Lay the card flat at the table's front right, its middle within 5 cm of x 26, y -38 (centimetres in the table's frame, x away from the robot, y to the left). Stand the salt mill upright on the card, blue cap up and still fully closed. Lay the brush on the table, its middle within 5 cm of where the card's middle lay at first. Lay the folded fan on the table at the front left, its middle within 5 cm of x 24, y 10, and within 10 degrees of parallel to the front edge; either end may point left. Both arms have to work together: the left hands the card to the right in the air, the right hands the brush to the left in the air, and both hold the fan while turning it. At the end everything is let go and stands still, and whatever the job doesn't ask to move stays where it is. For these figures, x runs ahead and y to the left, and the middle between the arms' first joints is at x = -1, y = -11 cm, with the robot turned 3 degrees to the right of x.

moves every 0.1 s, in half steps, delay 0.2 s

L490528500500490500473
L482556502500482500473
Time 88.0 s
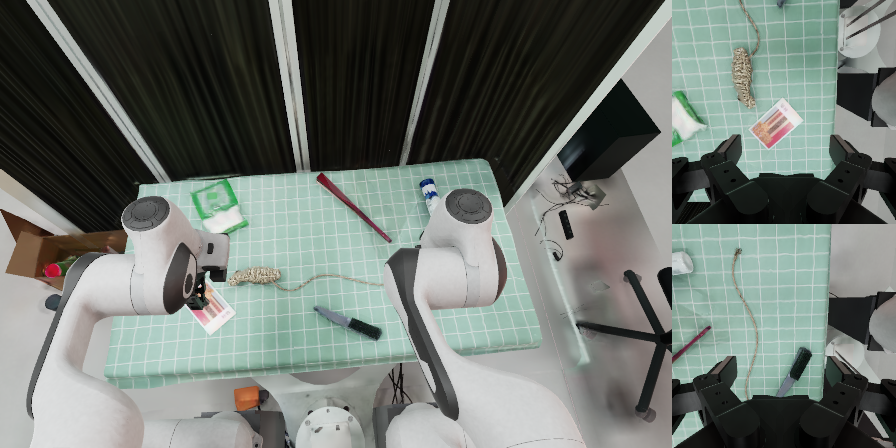C566 R547722314501600499507499400085e553638197 L425723311499600497502497400085e427637195

L472584502500472500477
L477576501500478500486
L474584501500476500494
L473586503500472500500
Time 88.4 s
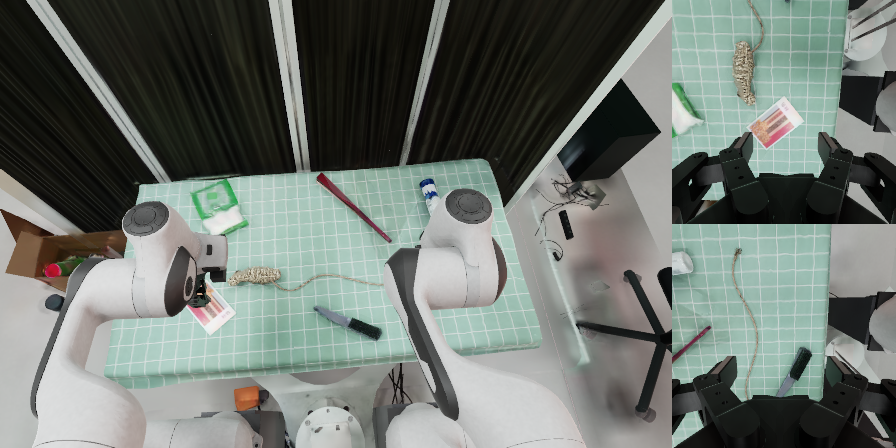C566 R547722314501600499507499400085e553638197 L423729312499600498509498400061e428637196

L470596503502468501500
L477576501500476500500
L477580501500476500500
L476582503500472500500
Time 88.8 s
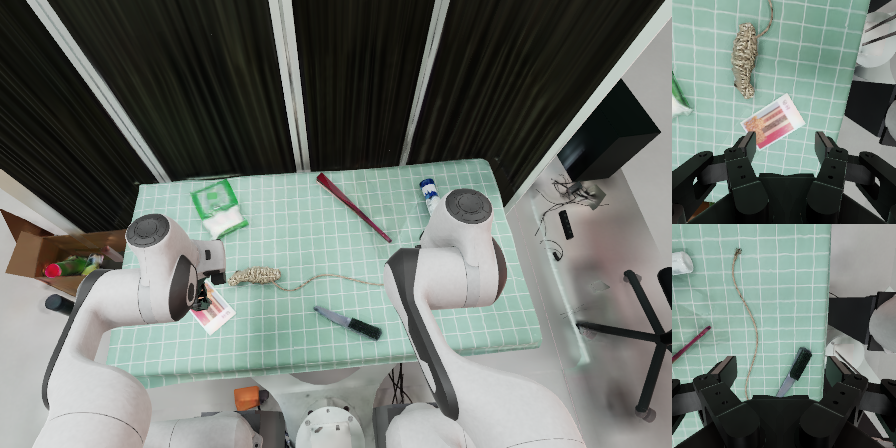C566 R547722314501600499507499400085e553638197 L420740312500600498521499402058e429635201

L470594503500468500500
L477576501500476500500
L477580501500474500500
L476586503500472500500
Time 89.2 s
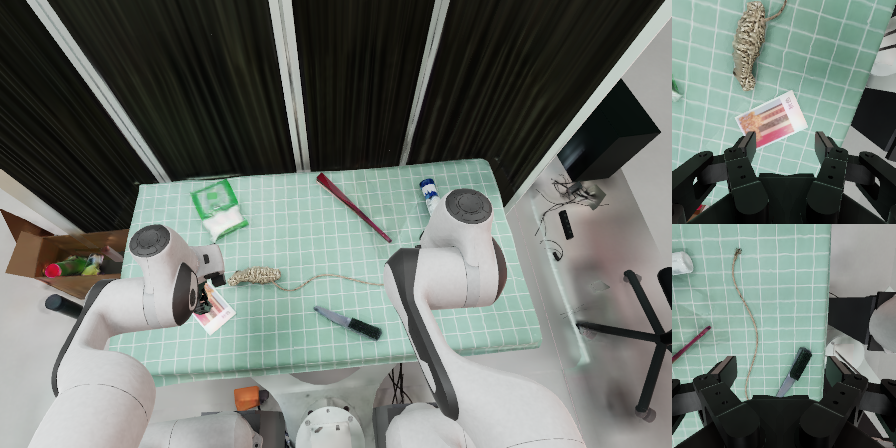C566 R547722314501600499507499400085e553638197 L416750312500600499533499405058e429633208

L470596503500468500500
L477578501498476499500
L478582499498474499500
L480588503500472500500
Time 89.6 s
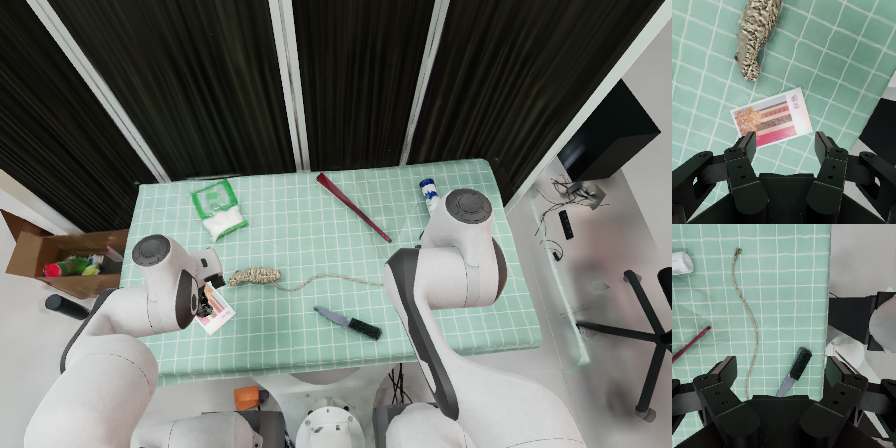C566 R547722314501600499507499400085e553638197 L412761313500600500544500410058e428631217

L479592502500470500500
L484580498498476499500
L490574497498478499500
L493566500500480500500
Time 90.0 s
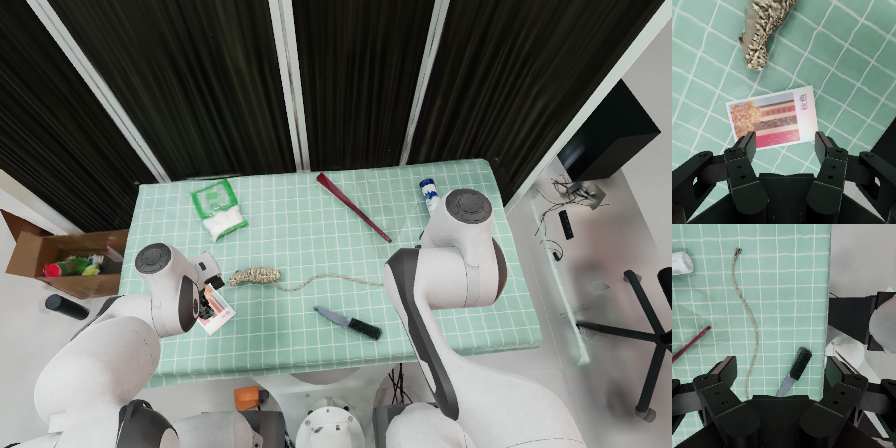C566 R547722314501600499507499400085e553638197 L409771313500600500555500416058e426630229

L494558501500482500500
L497552500500484500500
L497546500500486500500
L497540500500488500500
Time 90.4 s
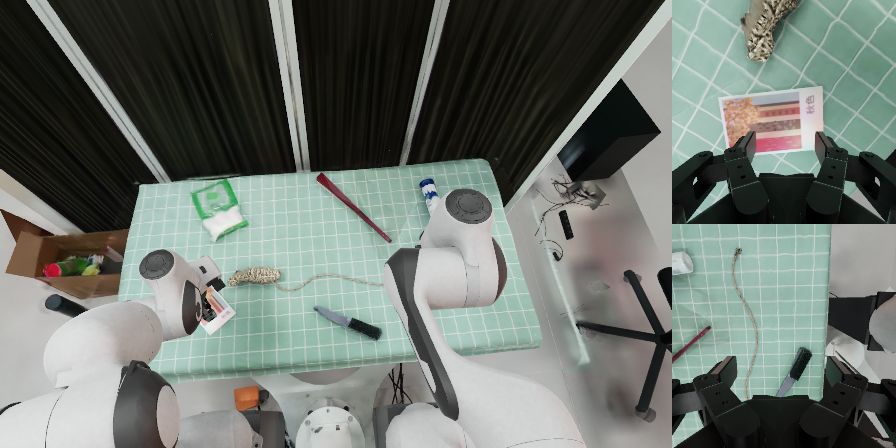C566 R547722314501600499507499400085e553638197 L408779313500600500562500421058e424630239

L497536500500490500500
L499532502500490500500
L498532503500490500500
L498530503500490500500
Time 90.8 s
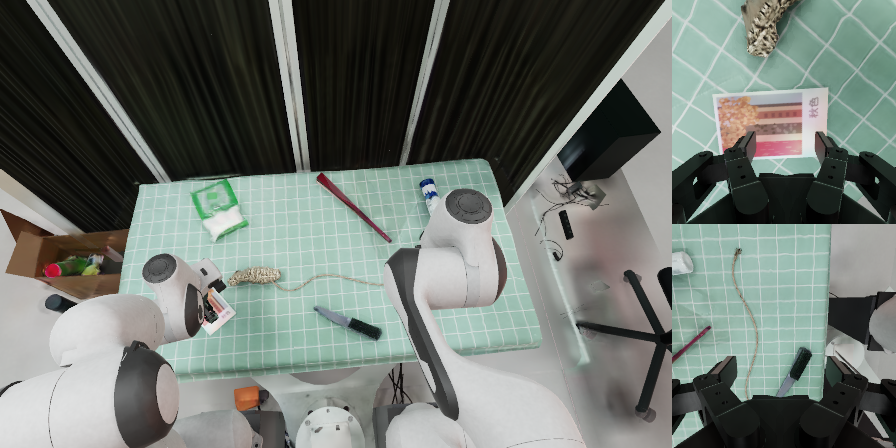C566 R547722314501600499507499400085e553638197 L407784313500600500565500424058e423631245

L498524503500492500500
L498520503
L499514504
L499512504
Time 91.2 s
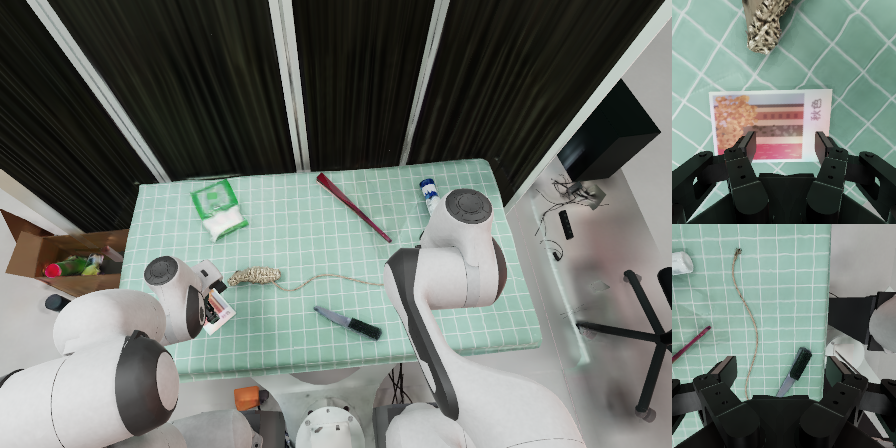C566 R547722314501600499507499400085e553638197 L407786312500600500568500426058e422632248

L499510504
L499510504
L500510503
L500508503
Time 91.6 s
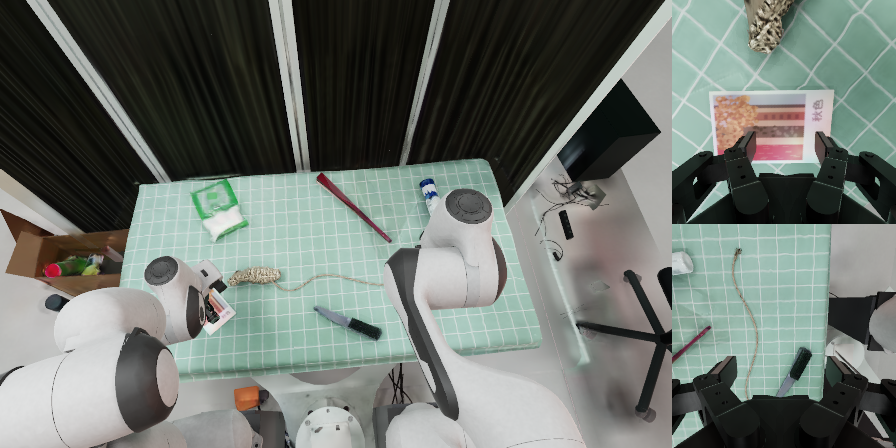C566 R547722314501600499507499400085e553638197 L407787313500600500568500427058e421632249

L502504501
hold
hold
hold
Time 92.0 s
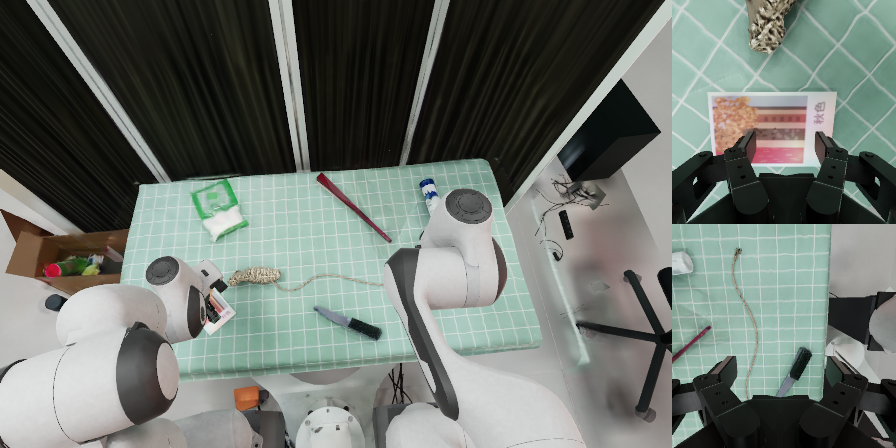C566 R547722314501600499507499400085e553638197 L407788313500600500569500428058e421633251

hold
L498506499
L500516497
L501528496500502500500
L502536494
L502542494498504499500
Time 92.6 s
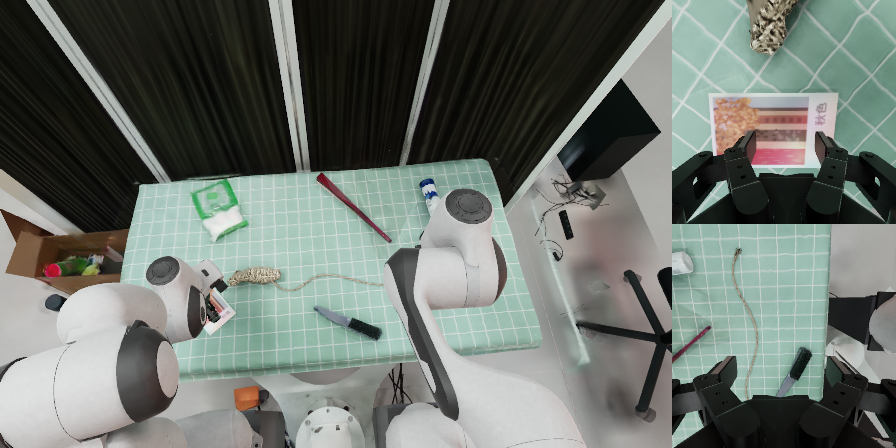C566 R547722314501600499507499400085e553638197 L407789313500600501569501427058e421633252

L503544495
L501534498
L500524500
L478514499497488500500
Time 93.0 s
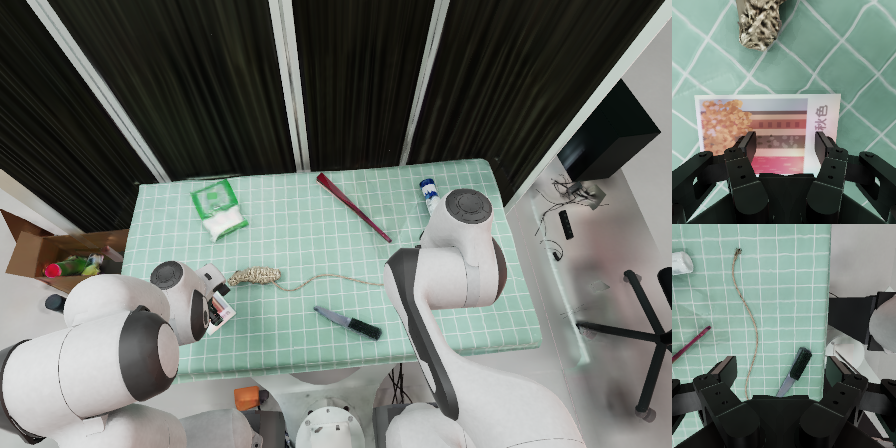C566 R547722314501600499507499400085e553638197 L408794312500600501569500427058e419635257

L456514496497472500500
L437514495497458500500
L426514494496452499500
L423512491497450498500
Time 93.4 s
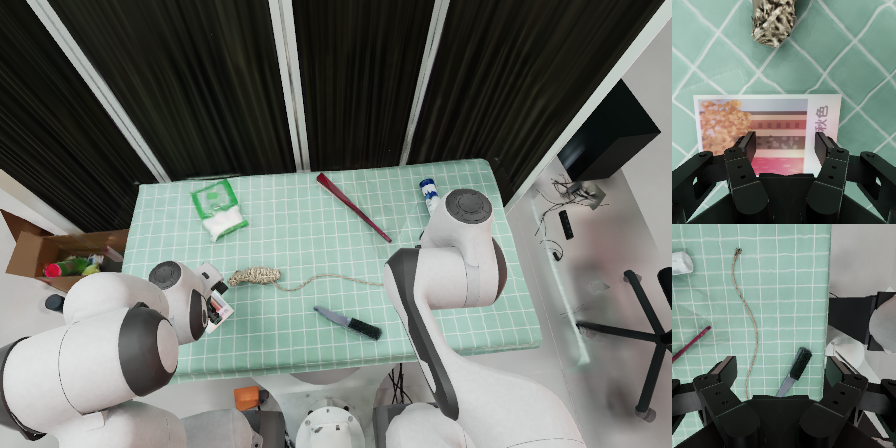C566 R547722314501600499507499400085e553638197 L405794313500600502574501432058e419635259

L423510491497448498500
L425512491495448497500
L428514490494448498500
L430514492495448497500
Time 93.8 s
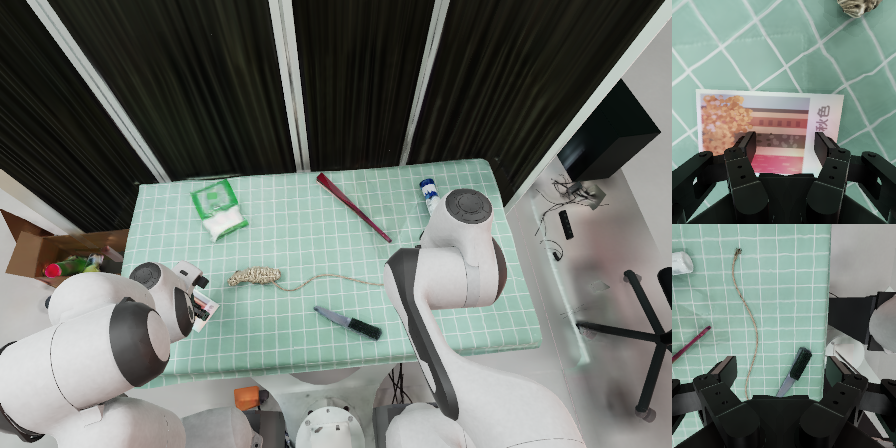C566 R547722314501600499507499400085e553638197 L394794313499600503588502453058e416636259

L430516492493446495500
L428516490493446495500
L428516490493446495500
L427518492493446495500
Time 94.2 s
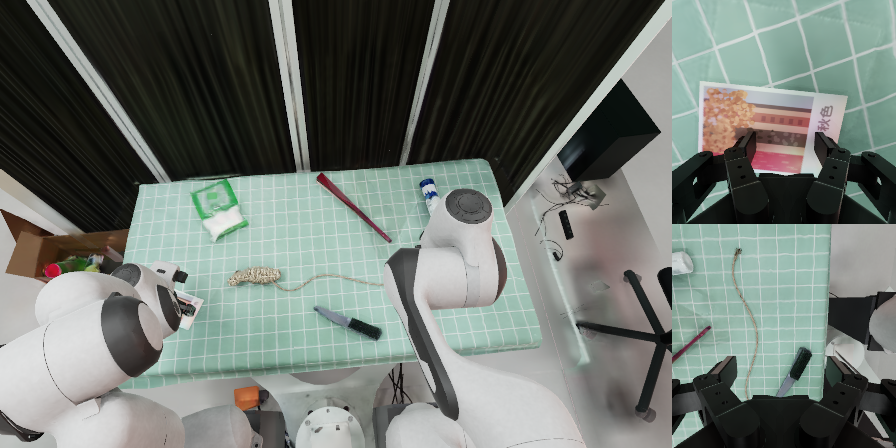C566 R547722314501600499507499400085e553638197 L383794313498600503597502478058e413637260

L427516492493448495500
L427516492493448495500
L427518492493448495500
L427518492495446494500
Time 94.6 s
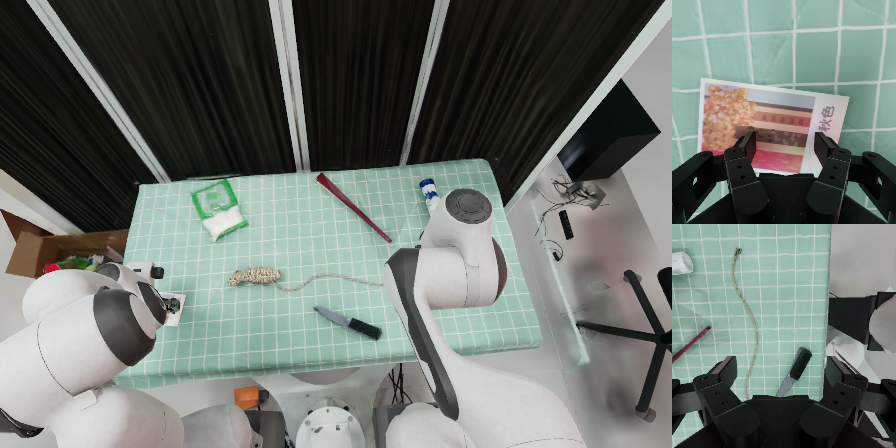C566 R547722314501600499507499400085e553638197 L371794313498600503600502504058e410638262

L427520492495446494500
L431520493495450494500
L439522493495456494500
L450524494493462495500
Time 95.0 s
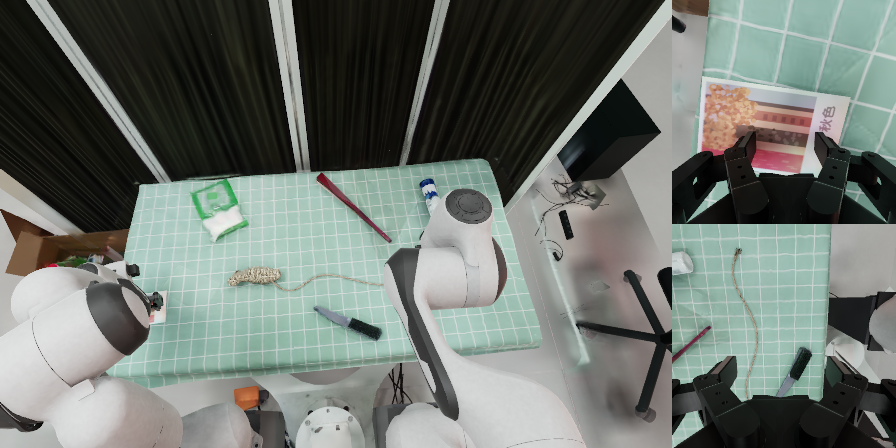C566 R547722314501600499507499400085e553638197 L360794313498600503595501530058e407640264

L470520493493474495500
L479520492493478495500
L483518490495480494500
L483518490495482494500
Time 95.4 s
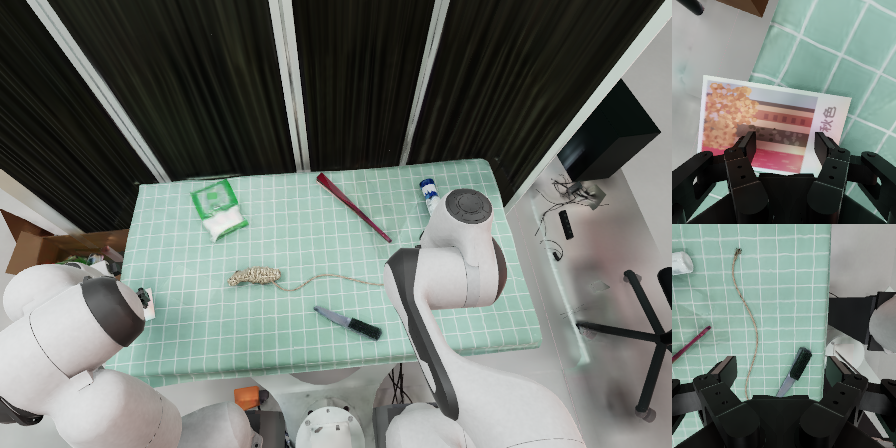C566 R547722314501600499507499400085e553638197 L352794313497600502589501546058e404642266

L483518490495482494500
L483518490495484494500
L483518490495484494500
L484516491495484494500
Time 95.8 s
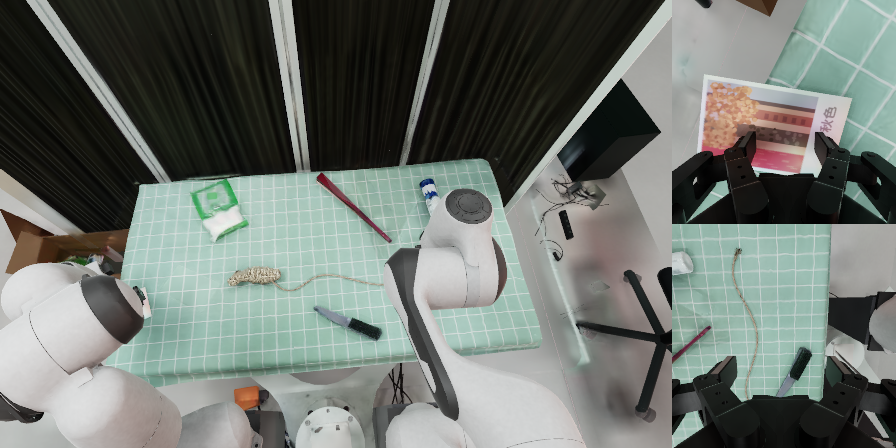C566 R547722314501600499507499400085e553638197 L349794313498600502584501554058e404642267

L489516492496488495500
L496516492496492495500
L501516491496496495500
L503514492496496495500
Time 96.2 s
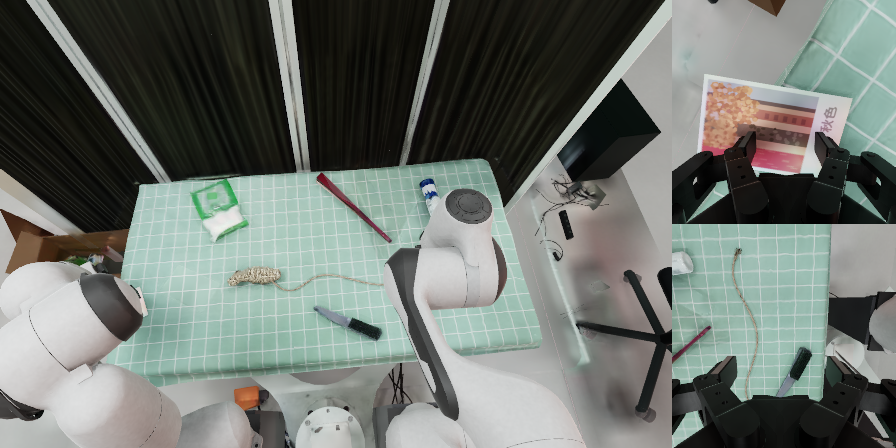C566 R547722314501600499507499400085e553638197 L346794313498600502581501559058e403643268

L503514492496496495500
L500500500500500500500
hold
hold
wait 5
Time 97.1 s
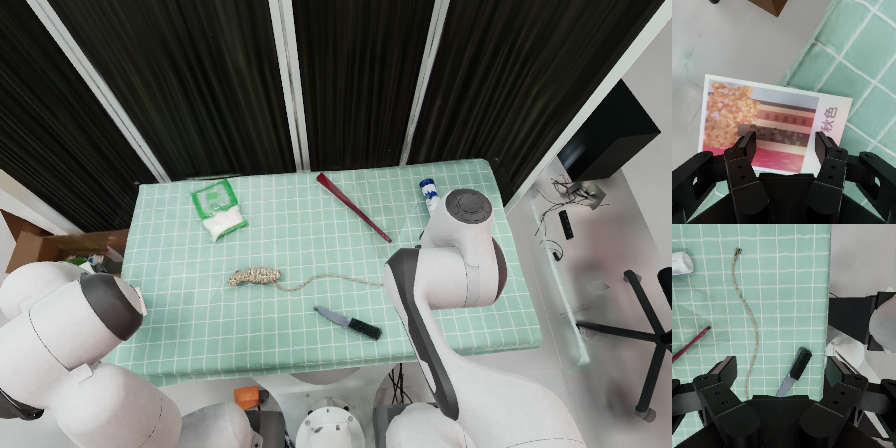C566 R547722314501600499507499400085e553638197 L345793313497600502581501559058e403643268

hold
hold
hold
L503488500508502486500
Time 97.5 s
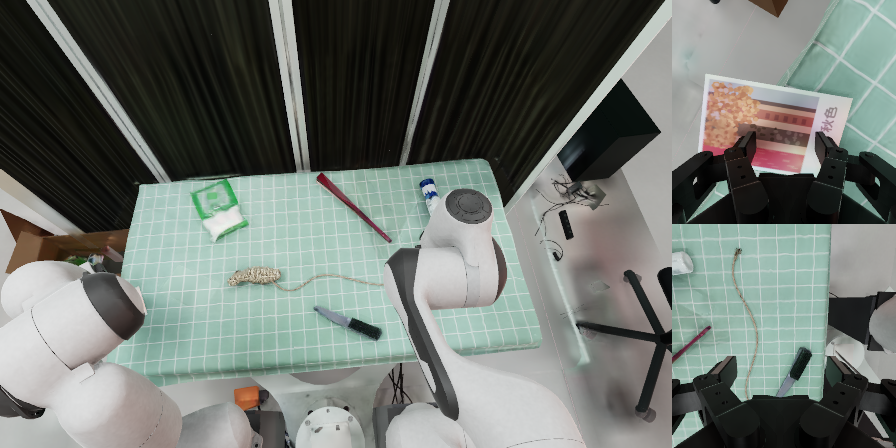C566 R547722314501600499507499400085e553638197 L345793313497600502580501559058e403643268

L504476501515504472500
L500464500522504459500
L497454498526506453500
L485452494529506452500
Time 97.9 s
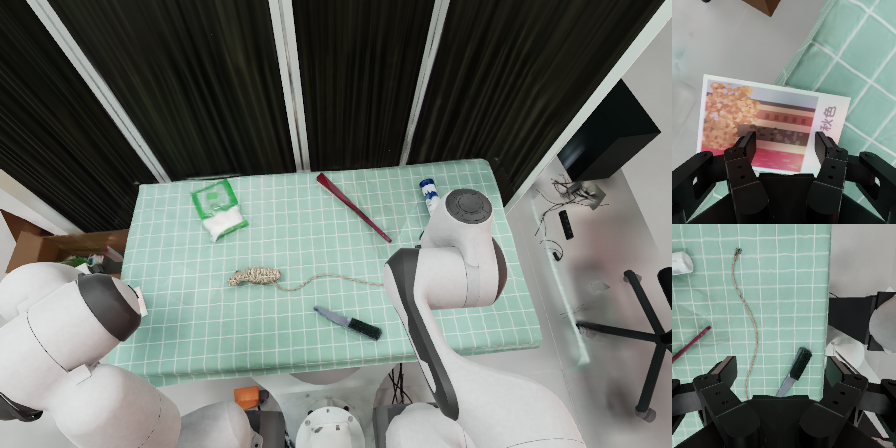C566 R547722314501600499507499400085e553638197 L346793313504600506581493558058e402643267

L473452493531506453500
L459456493531506453500
L447462492531506453500
L438474490531506453500
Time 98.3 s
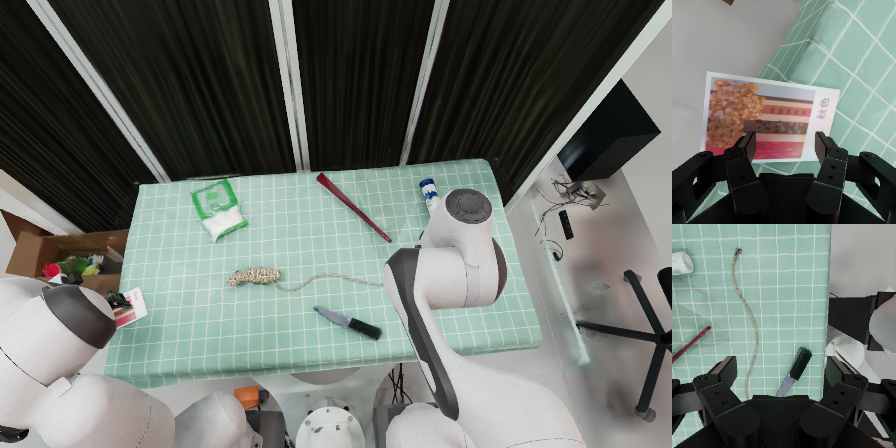C566 R547722314501600499507499400085e553638197 L344789311528594518577467554058e395643261

L432482488531506453500
L430486487529506452500
L429488486529508452500
L430494487529508452500
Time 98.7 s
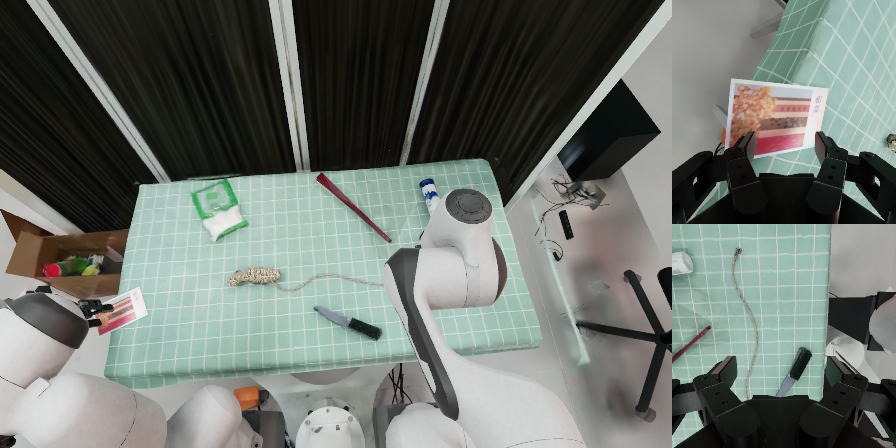C566 R547722314501600499507499400085e553638197 L337784308549582531568442546058e384648259

L432498486529508452500
L438510487529506452500
L442522488530506450500
L447534489530508450500
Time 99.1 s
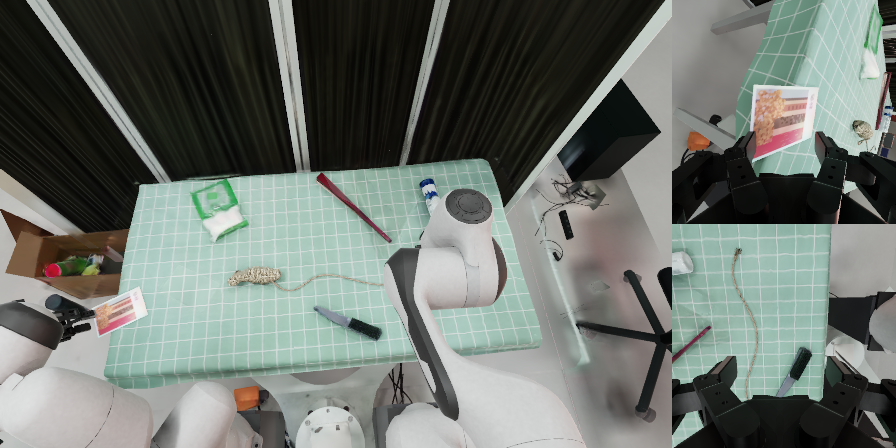C566 R547722314501600499507499400085e553638197 L329784305567563539553422535058e369661258

L449542488530508450500
L457542491530508450500
L463538493530508450500
L478526499528508454500
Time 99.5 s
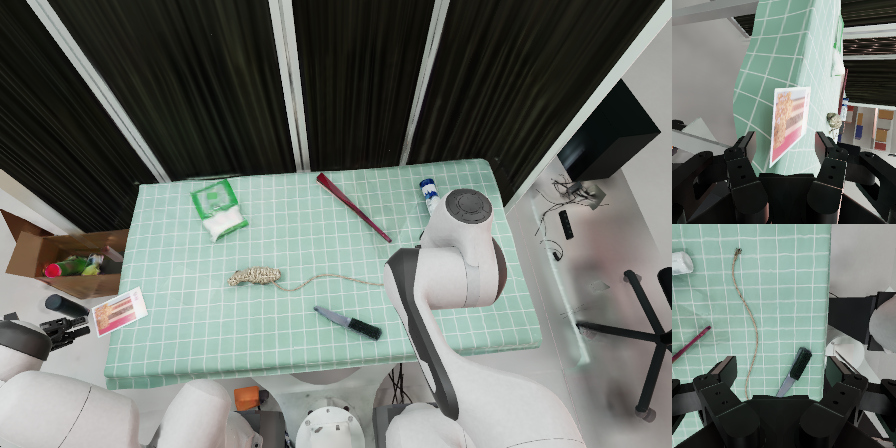C566 R547722314501600499507499400085e553638197 L324790303580539545533408521058e355681254

L491516506527506455500
L500502510518506464500
L505490511513504472500
L503478507507504480500
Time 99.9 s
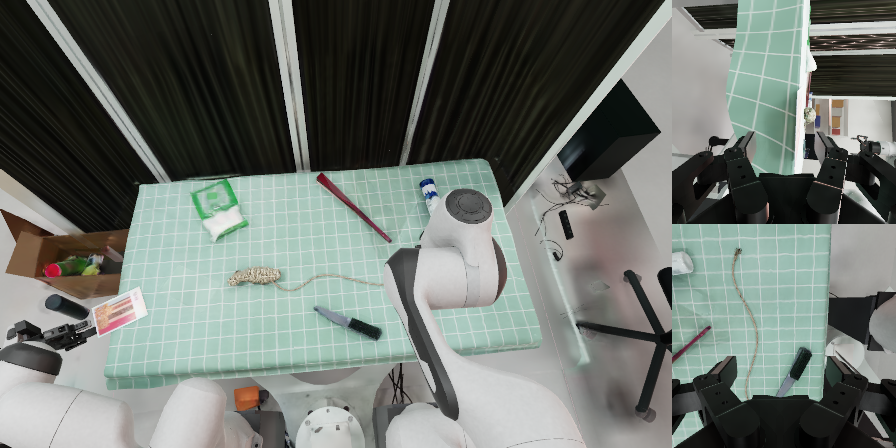C566 R547722314501600499507499400085e553638197 L325797304588513546511401506058e347705250

L496470502505504486500
L491466499501502491500
L492466497500500493500
L495466497497500493500
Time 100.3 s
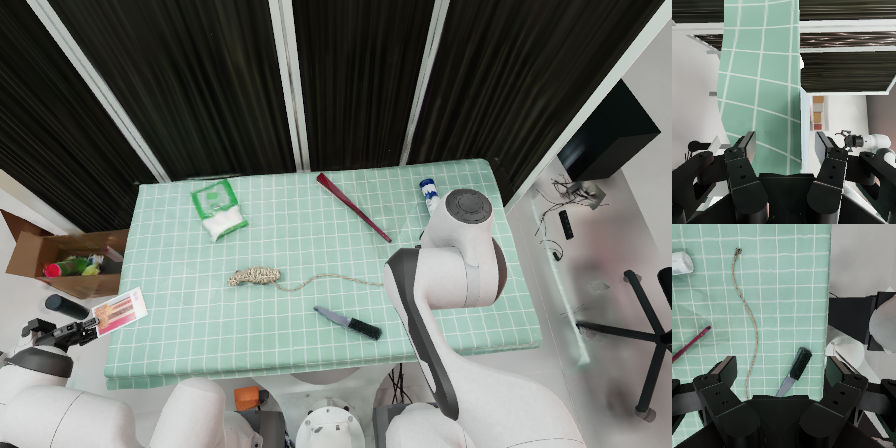C566 R547722314501600499507499400085e553638197 L329799307589502545503400500058e347715250

L500468497497500493500
L504468498497500493500
L504470498497500493500
L501470496496500495500
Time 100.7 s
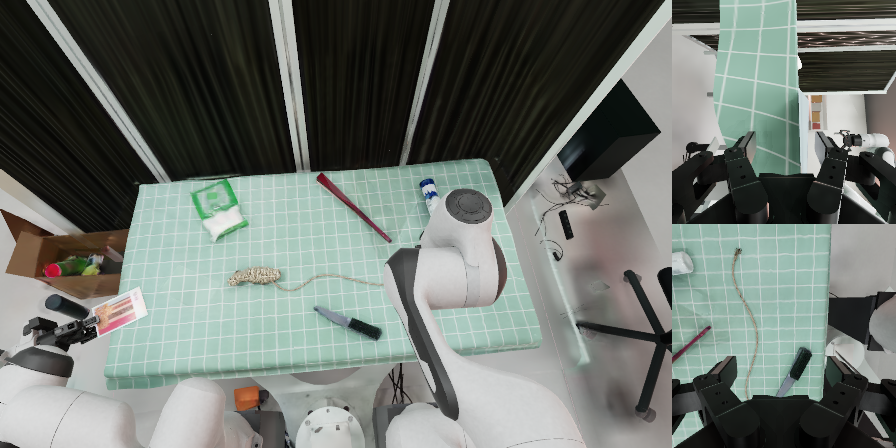C566 R547722314501600499507499400085e553638197 L329799308589501545502400499058e347715250

L497468493
L493468493
L491468491
L491468491
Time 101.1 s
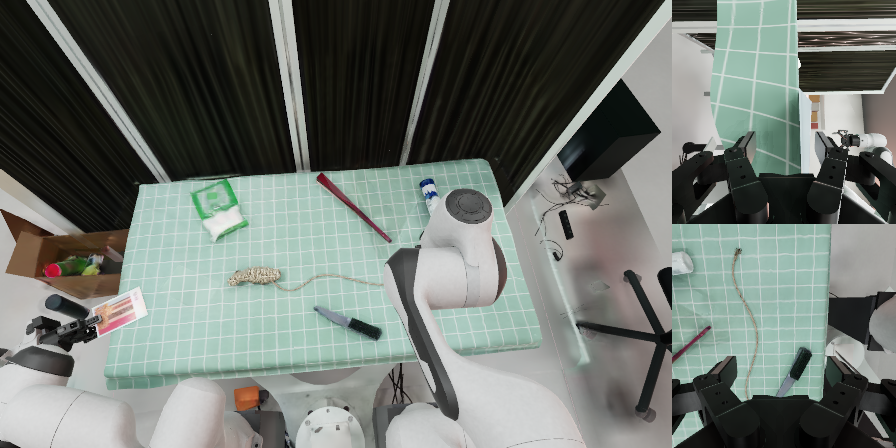C566 R547722314501600499507499400085e553638197 L331799308589500545501400498058e347715250

L491468491
L494472491
L497482493
L502492494
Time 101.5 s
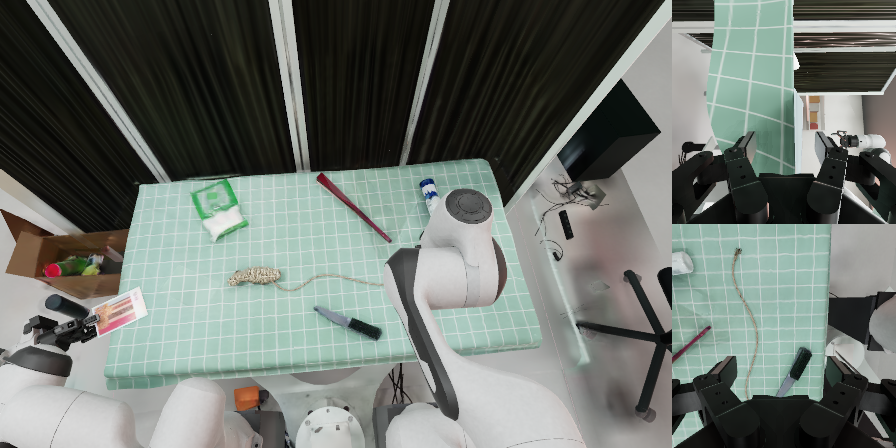C566 R547722314501600499507499400085e553638197 L330797308589500545501400499058e347713250

L505502496
L505506496
L504506498
L501506498
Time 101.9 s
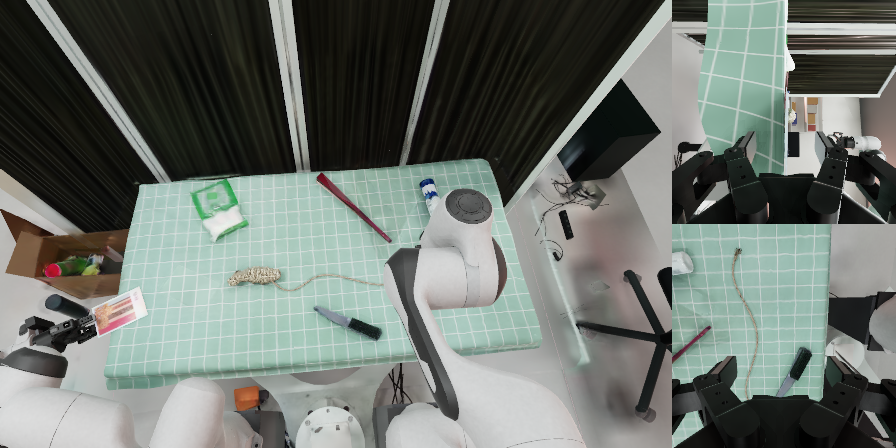C566 R547722314501600499507499400085e553638197 L329794307589499546499400500058e347711249

L498504499
L497504500
L497504500
R500500500500500500460 L497504500502500501460
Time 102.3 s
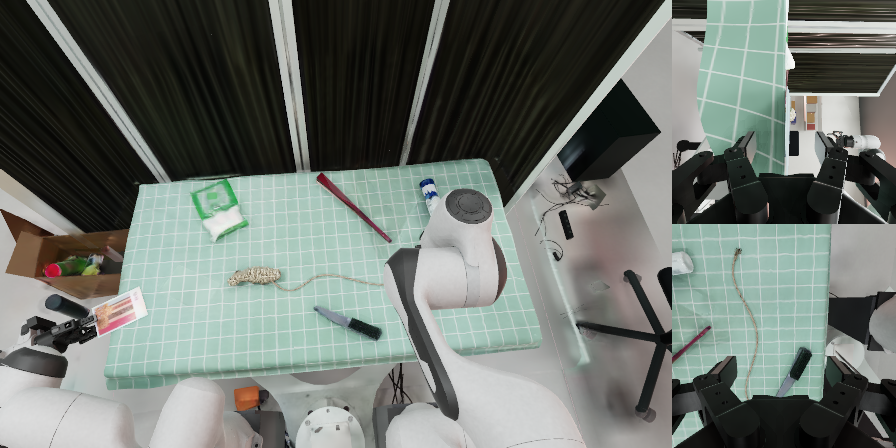C566 R547722314501600499507499400085e553638197 L330795307589499545499400500058e347711249

R500500500500500500460 L497504500502500501460
R500500500500500500460 L497504500502500501460
R500500500500500500468 L497504500502500501460
R500500500500500500478 L497504500502500501464
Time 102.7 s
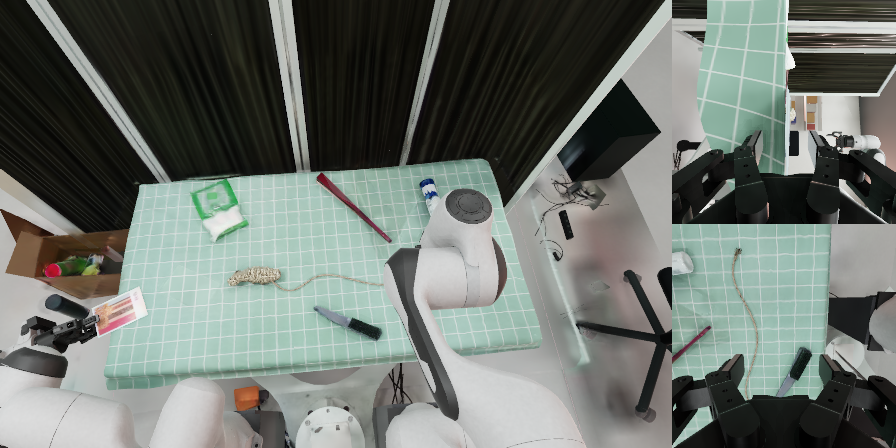C566 R547722314501600499507499400067e553638197 L330795307589499545499400500041e347711249

R500500500500500500487 L497504500502500501473
L497504500502500501482
L500504500500500500491
L500506500
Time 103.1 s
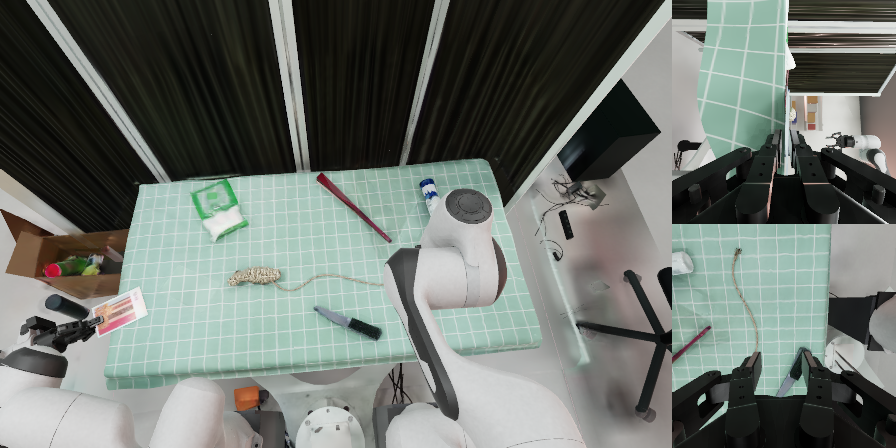C566 R547722314501600499507499400040e553638197 L330795307589499545499400500006e347711249

L500506500
L500506500
L500506500
L500504500
L500504500
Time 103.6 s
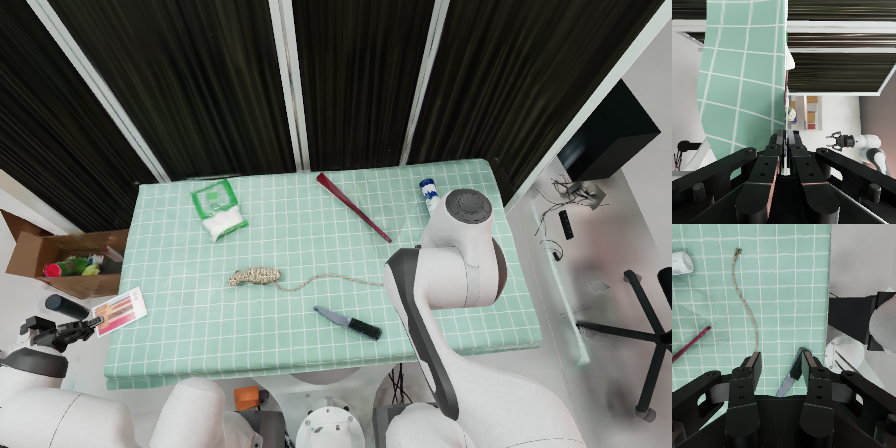C566 R547722314501600499507499400040e553638197 L330794307589499545499400500003e347712249

L500504500
L504476498503502502498
L508446499509506504498
L508444499509506504498
L522420496512508504498
L535402493512508504498
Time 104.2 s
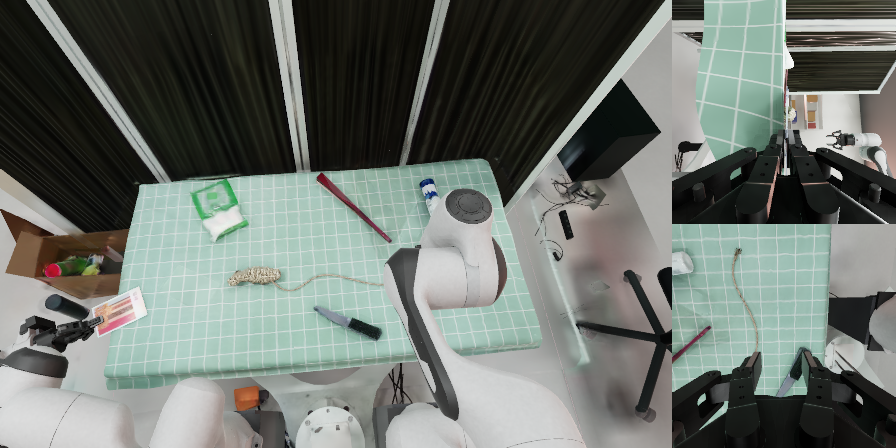C566 R547722314501600499507499400040e553638197 L330794307590499544500400498003e347711249

L540404492510506503498
L554398490510506503498
L570396488510506503498
L582394485510508503498
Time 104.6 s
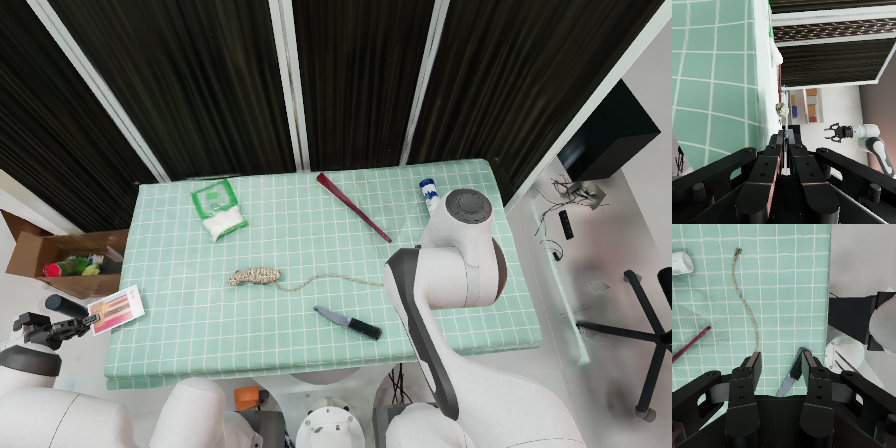C566 R547722314501600499507499400040e553638197 L331786307591498542502400492003e347704250

L595398487510508503498
L603404487510506503498
L610410487509506504498
L617426490510504507498
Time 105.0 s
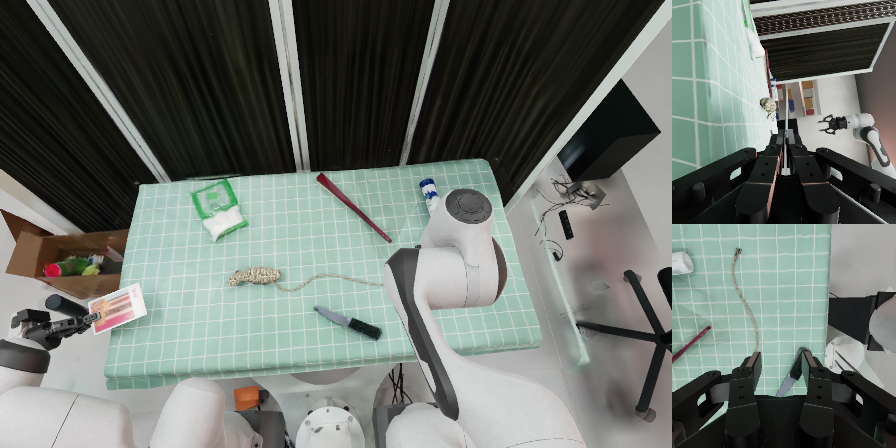C566 R547722314501600499507499400040e553638197 L339775306593496538502401486003e350692250

L622440494510504507498
L626448496509504509498
L629460499509504509498
L630468500509504509498
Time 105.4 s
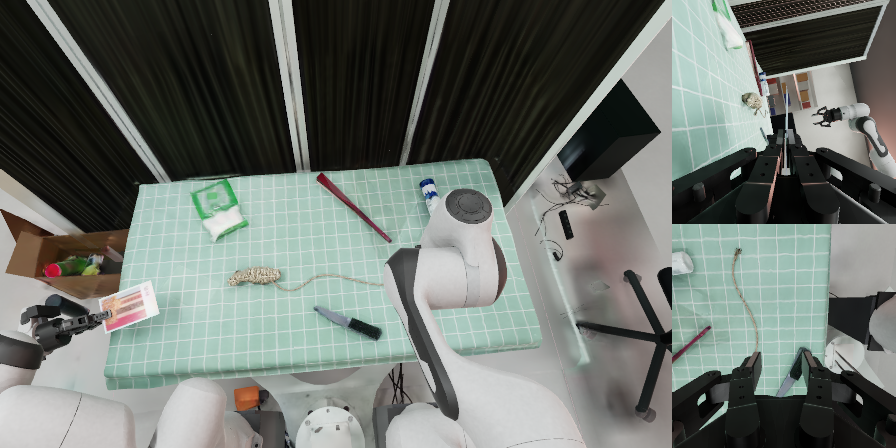C566 R547722314501600499507499400040e553638197 L351766305594494534501402479003e354679251

L630472500509504509498
L606476497507502507498
L603476497507502507498
L603478497509500509498
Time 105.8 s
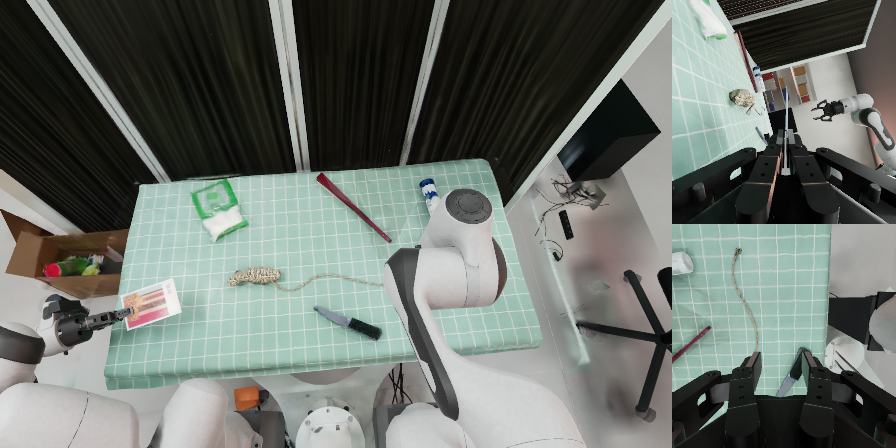C566 R547722314501600499507499400040e553638197 L366764306595493531502403474003e359671253

L612478499509500509498
L596478500506500509498
R480508508491500499500 L599478502506500509498
R459518513481500499500 L603478504509500509498
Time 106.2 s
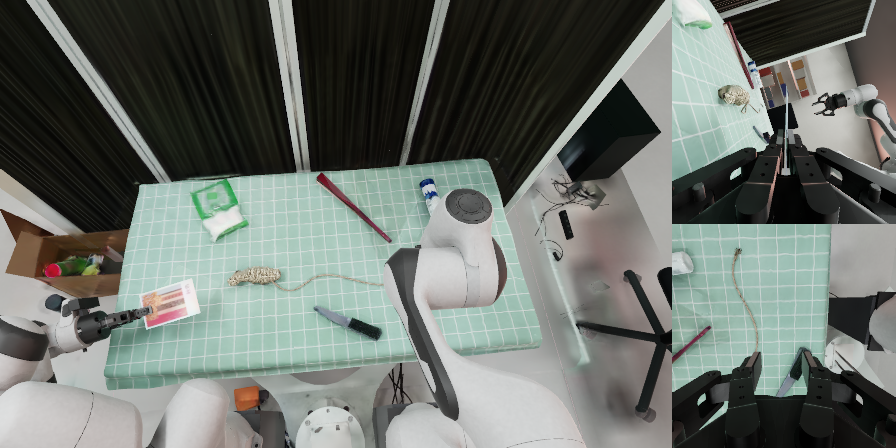C566 R547722314501600499507499400040e553638197 L379764307596493528502405469003e363666255

R439524520472500497500 L611478506509500509498
R443522518474500499500 L595478504507498507498
R438524522471502499500 L598480504507498507498
R435524522468502500500 L601480503507498507498
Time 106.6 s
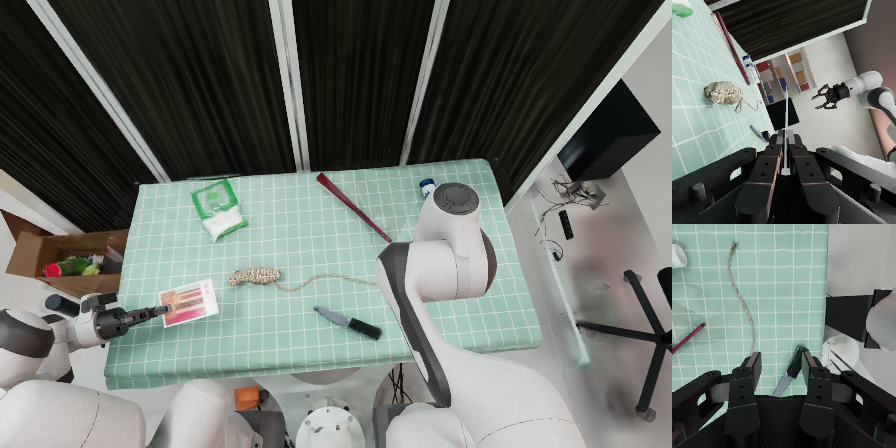C566 R543724316502600494508494401040e552636202 L391763308597493524502406465003e367662256

R428524522464504499500 L611480503509498509498
R439518520470504501500 L595482501506498509498
R436520521468504500500 L598482501506498509498
R435520522468504500500 L600482500506498509498
